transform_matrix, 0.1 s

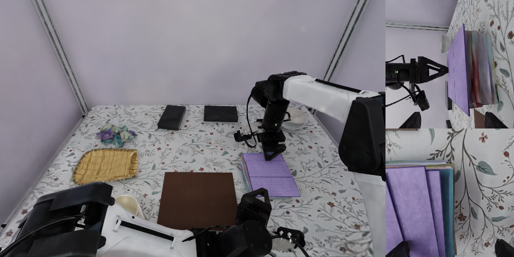R 410 -242 82, -1 0 -100, 100 4 -1, 84. L 199 -180 98, 82 -54 -19, -21 3 -98, 62. Camera -81 -20 578, 77 4 -64, 4 -100 -1
right matrix: -0.036 0.999 -0.013 0.410 0.999 0.036 0.002 -0.242 0.002 -0.013 -1.000 0.082; gripper: 0.084
left matrix: -0.532 -0.208 0.821 0.199 -0.842 0.026 -0.539 -0.180 0.091 -0.978 -0.189 0.098; gripper: 0.062

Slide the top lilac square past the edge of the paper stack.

right matrix: -0.036 0.999 -0.015 0.413 0.999 0.036 0.001 -0.242 0.001 -0.015 -1.000 0.101; gripper: 0.085
left matrix: -0.534 -0.208 0.820 0.208 -0.841 0.027 -0.541 -0.189 0.091 -0.978 -0.189 0.088
